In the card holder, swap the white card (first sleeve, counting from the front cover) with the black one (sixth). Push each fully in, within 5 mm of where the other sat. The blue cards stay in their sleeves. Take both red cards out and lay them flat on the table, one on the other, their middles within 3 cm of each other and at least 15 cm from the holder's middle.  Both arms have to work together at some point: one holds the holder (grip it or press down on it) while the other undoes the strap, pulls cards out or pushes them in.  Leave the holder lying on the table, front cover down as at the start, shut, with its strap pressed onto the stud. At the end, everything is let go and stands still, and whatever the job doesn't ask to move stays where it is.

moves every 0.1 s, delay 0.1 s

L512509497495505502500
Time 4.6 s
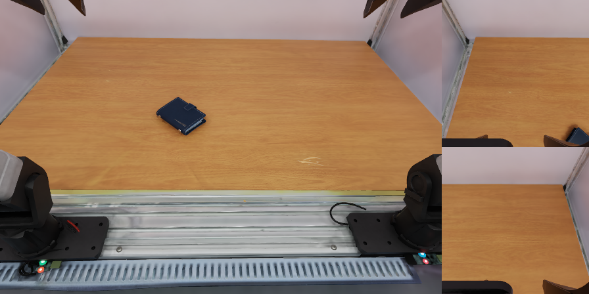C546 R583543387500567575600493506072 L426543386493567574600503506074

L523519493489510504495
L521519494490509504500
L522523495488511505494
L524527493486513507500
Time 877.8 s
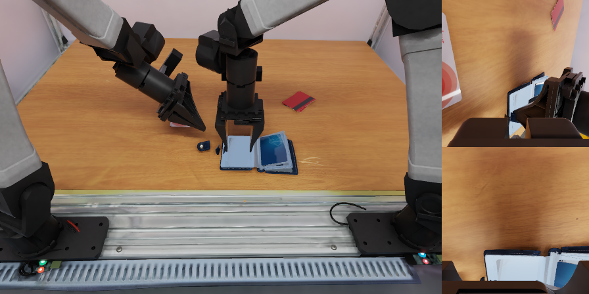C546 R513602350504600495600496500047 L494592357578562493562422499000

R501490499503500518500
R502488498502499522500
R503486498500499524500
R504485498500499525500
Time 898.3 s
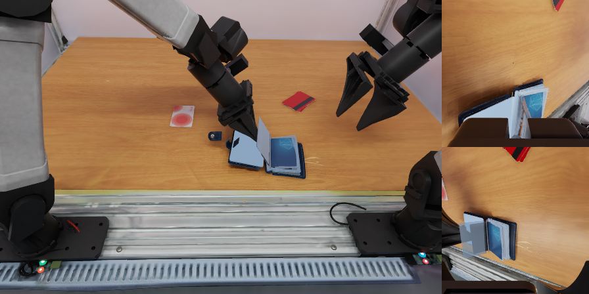C546 R565580347448585501585552500055 L524593350561579489579438496000

L518503505503498509500
L516508503501497510500
L513509503502497509500
L511509503502498508500
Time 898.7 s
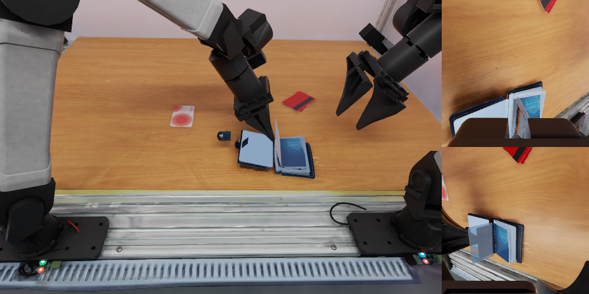C546 R565580347448585501585552501055 L531593351553584491584446495000

L509509503502498507500
L508510503501498507500
L506512502501498505500
L504513501
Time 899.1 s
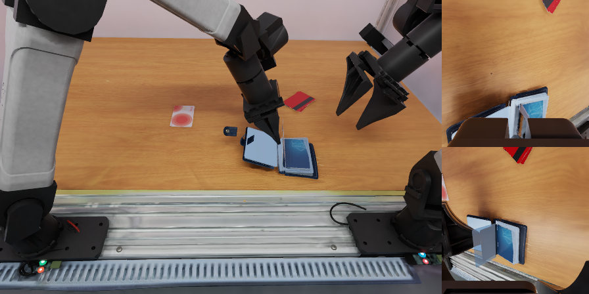C546 R565580347448585501585552501055 L534596351547588493588453495000

L498502501500499498500
L494491502500499495500
L488483500499499493500
L485475498498500491500
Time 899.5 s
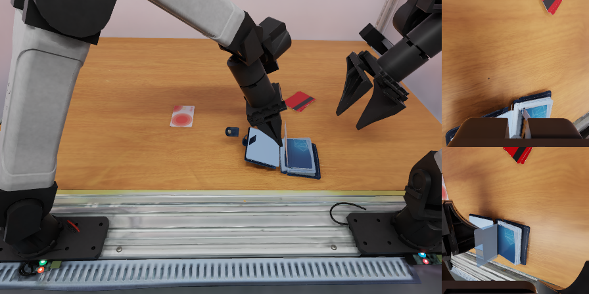C546 R565580347448585501585552501055 L535598351547588493588452494000

L474472503498500484500
L465474506499500478500
L468483501498501484500
L464488497497503485500
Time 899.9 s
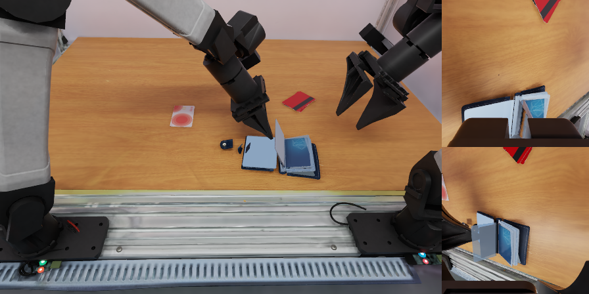C546 R565580347448585501585552501055 L528593353560580495580440498000

L466489496498504483500
L470487493498504485500
L473492497499503485514
L478496496500504485508
